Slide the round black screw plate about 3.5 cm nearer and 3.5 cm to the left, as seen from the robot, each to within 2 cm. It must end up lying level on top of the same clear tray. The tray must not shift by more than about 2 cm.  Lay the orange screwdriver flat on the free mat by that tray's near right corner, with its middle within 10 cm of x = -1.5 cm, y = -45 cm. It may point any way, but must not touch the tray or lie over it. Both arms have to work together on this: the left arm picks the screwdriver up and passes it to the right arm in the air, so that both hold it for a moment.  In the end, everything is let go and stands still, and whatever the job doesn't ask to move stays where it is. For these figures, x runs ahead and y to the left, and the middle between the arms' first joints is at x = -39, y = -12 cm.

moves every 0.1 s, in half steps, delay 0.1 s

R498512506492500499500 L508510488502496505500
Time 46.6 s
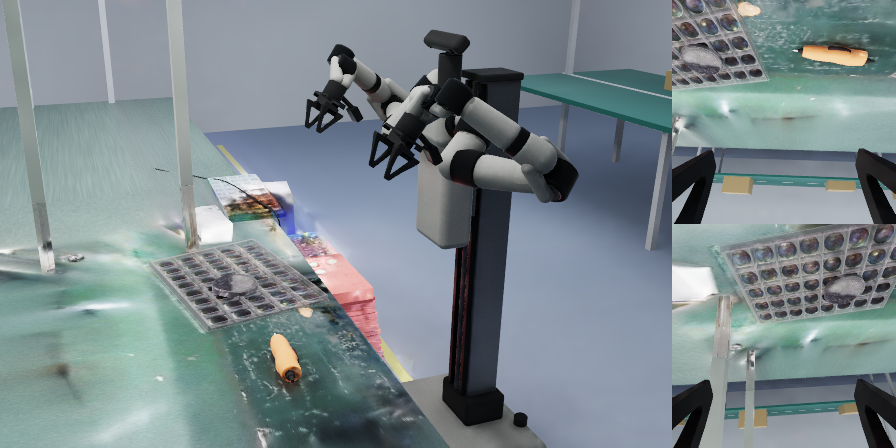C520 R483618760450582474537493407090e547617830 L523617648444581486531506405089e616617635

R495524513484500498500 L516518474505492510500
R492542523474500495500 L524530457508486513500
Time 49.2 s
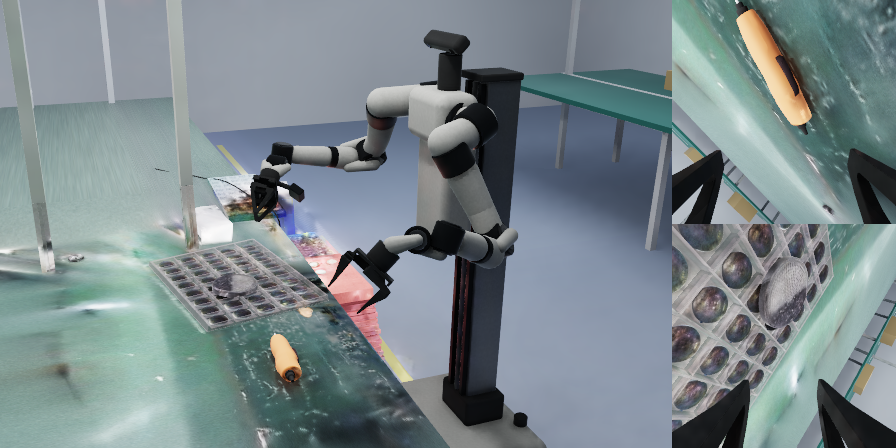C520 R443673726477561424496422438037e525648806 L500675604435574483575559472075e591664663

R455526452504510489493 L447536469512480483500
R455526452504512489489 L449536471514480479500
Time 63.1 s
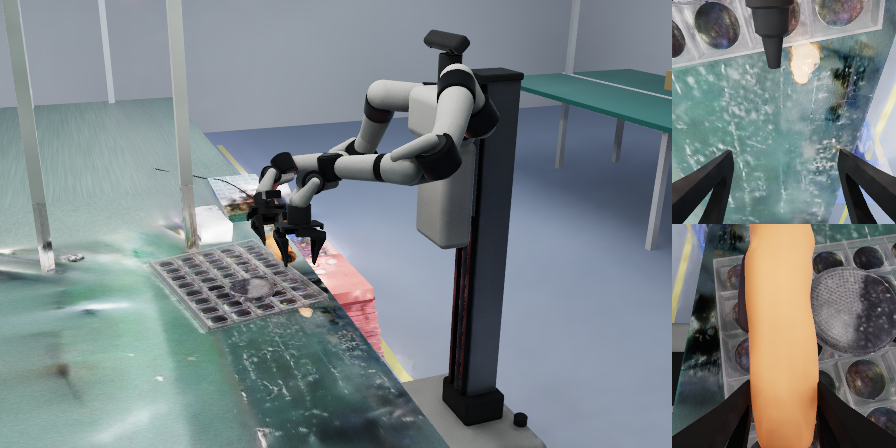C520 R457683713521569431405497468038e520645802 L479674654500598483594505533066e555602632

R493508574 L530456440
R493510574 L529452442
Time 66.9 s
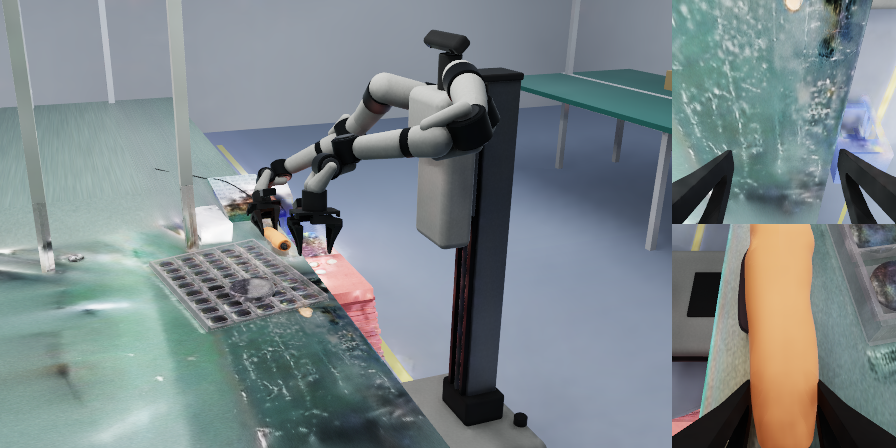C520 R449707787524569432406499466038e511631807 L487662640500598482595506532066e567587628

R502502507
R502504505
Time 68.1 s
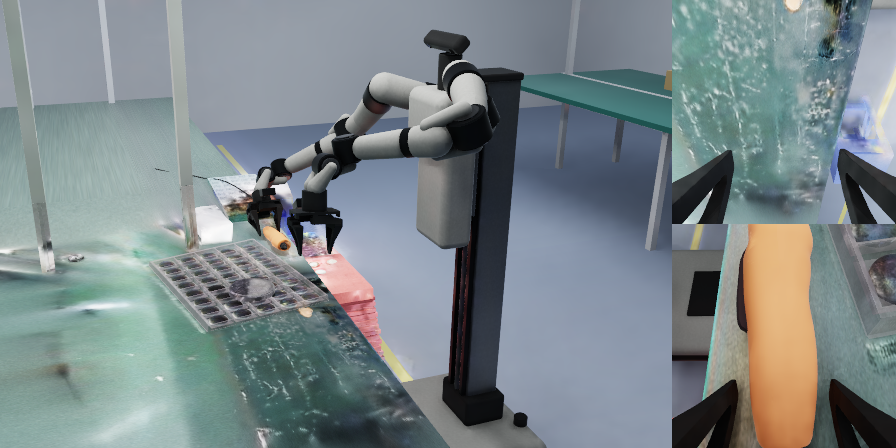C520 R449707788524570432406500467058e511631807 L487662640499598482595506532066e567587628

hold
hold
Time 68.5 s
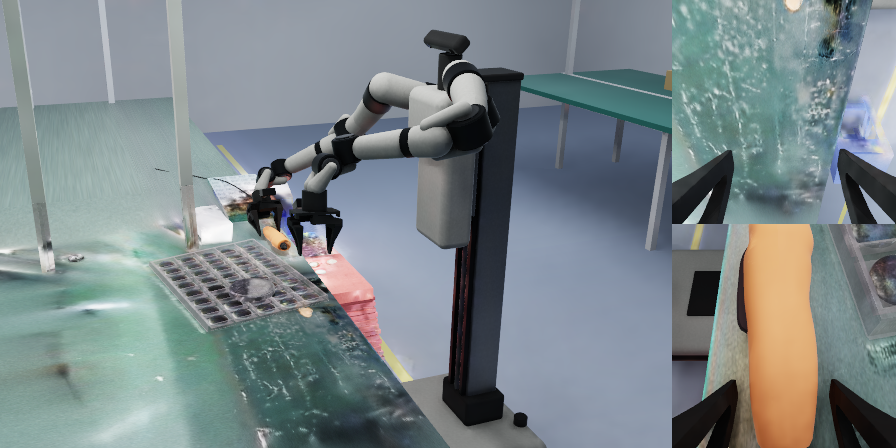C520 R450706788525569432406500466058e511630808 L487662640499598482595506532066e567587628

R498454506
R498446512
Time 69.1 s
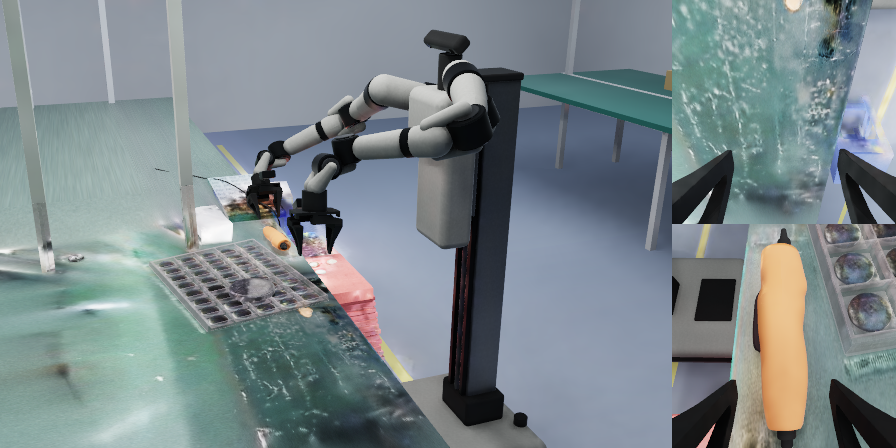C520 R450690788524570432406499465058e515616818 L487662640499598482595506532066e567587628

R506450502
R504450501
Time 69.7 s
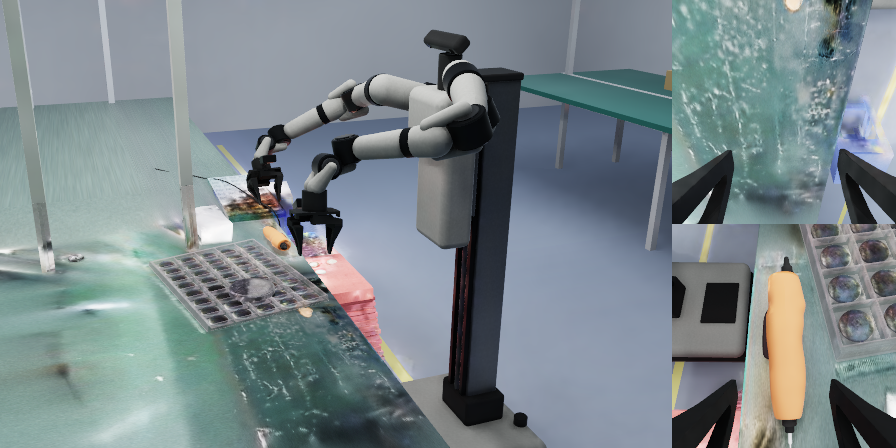C520 R450681789524570433406499465058e517607821 L487662640499598482595506532066e567587628

R503504497
R503504497
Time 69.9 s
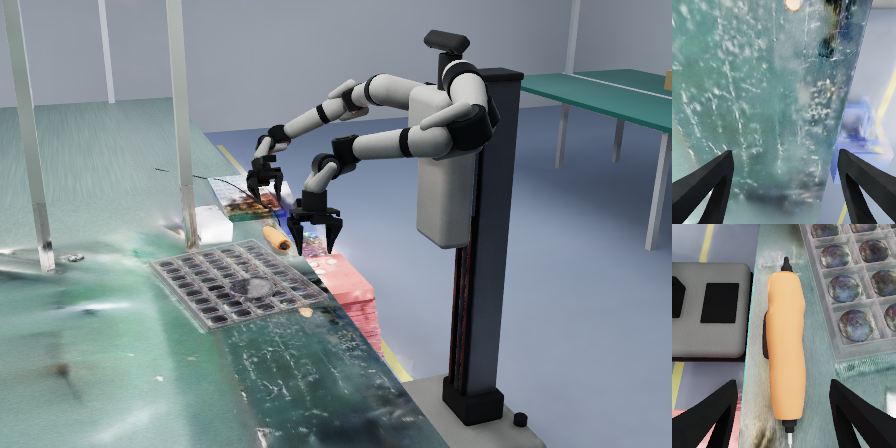C520 R450681789524570433406499466058e517607821 L487662640499598482595506532066e567587628

R501502496
hold
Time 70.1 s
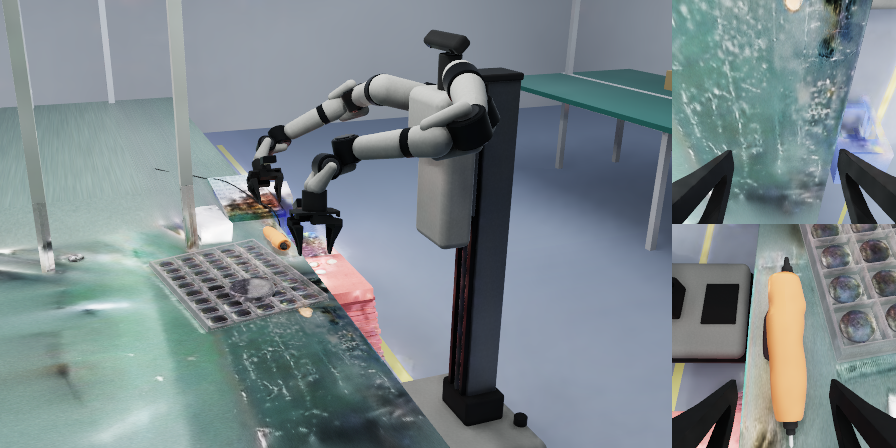C520 R450681789524570433406500466058e517607821 L487662640499598482595506532066e567587628

hold
hold
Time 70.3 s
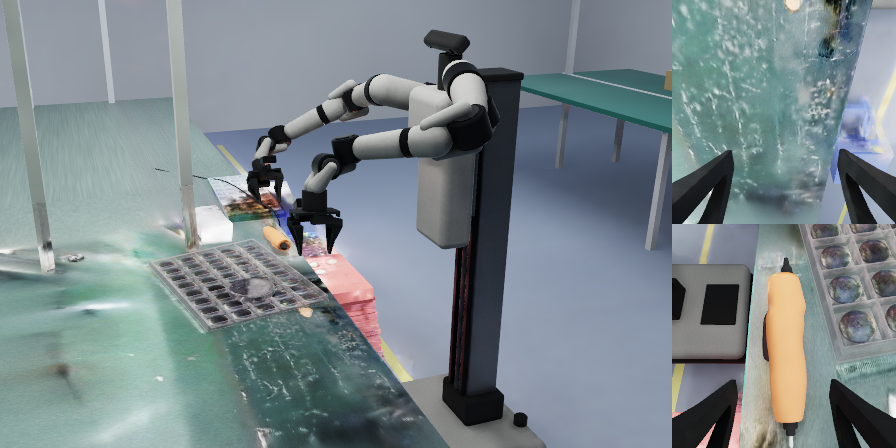C520 R450681788524570433406500466058e517607821 L487662640499598482595506532066e567587628

hold
hold
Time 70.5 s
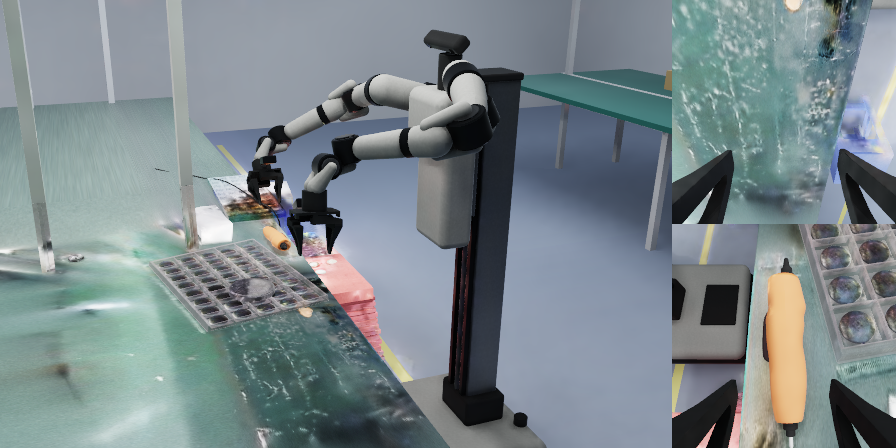C520 R450682788524570433406500466058e517607821 L487662640499598482595506532066e567587628

hold
hold
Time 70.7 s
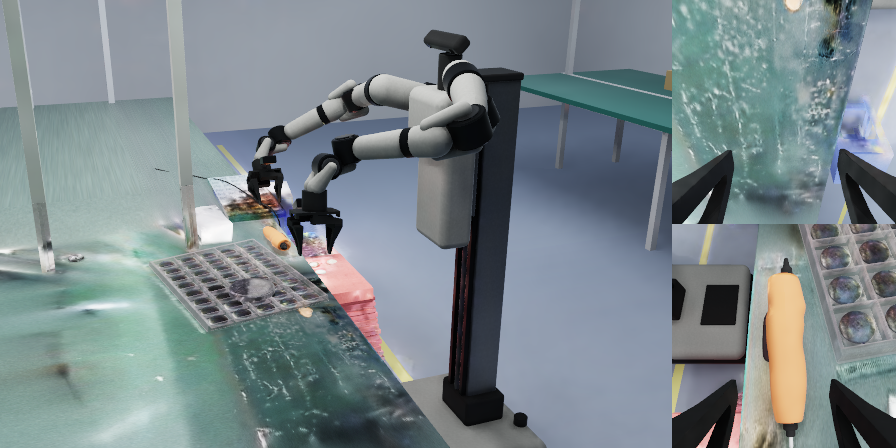C520 R450682788524570433406500466058e517607821 L487662640499598482595506532066e567587628

hold
hold
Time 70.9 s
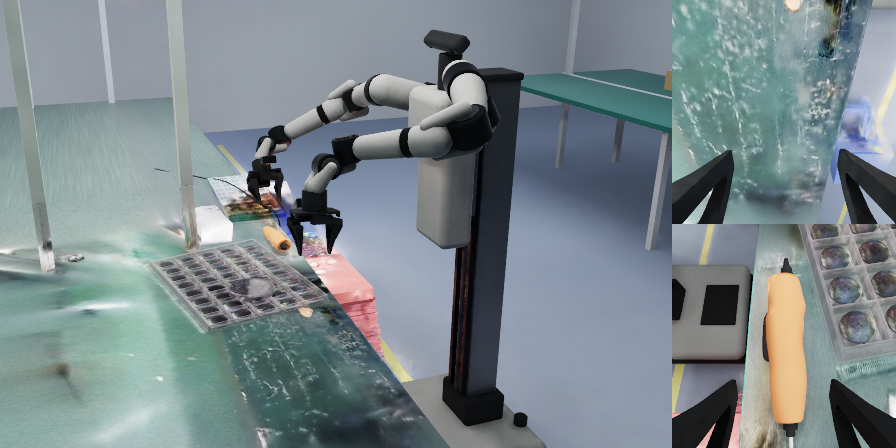C520 R450682788524570433406500466058e517607821 L487662640499598482595506532066e567587628

hold
hold
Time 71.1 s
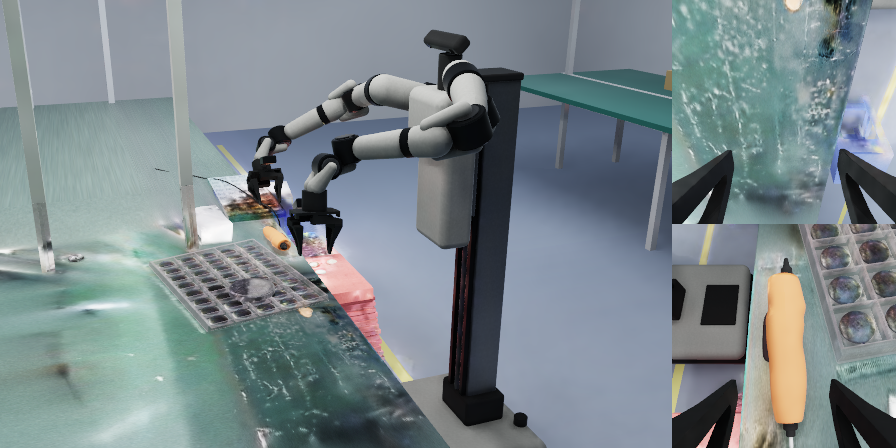C520 R450682788524570433406500466058e517607821 L487662640499598482595506532066e567587628

hold
hold
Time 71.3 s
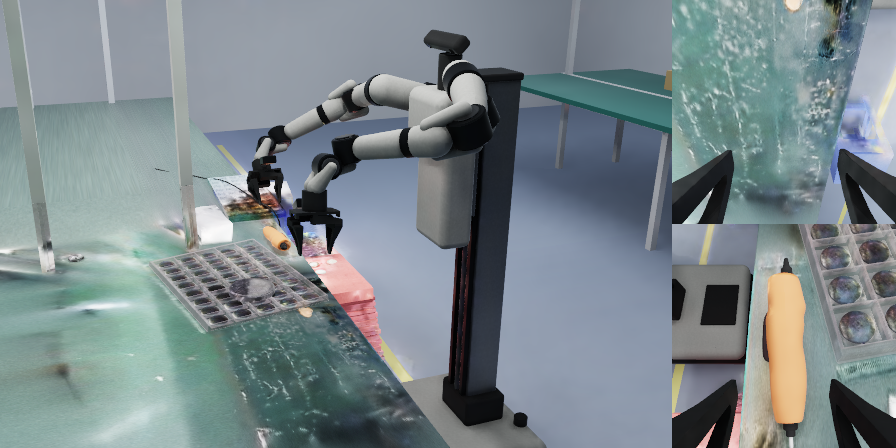C520 R450682788524570433406500466058e517607821 L487662640499598482595506532066e567587628

done
